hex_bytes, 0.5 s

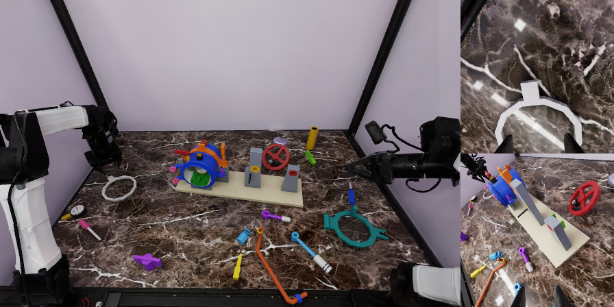R 311 417 429, -75 47 47, 65 38 66, 24. L -452 568 592, -11 99 8, 76 3 65, 46. Camera 634, -1 65 76, 100 2 0

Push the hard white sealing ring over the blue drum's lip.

800800800800800800BF48DF79F86A80A75974A832
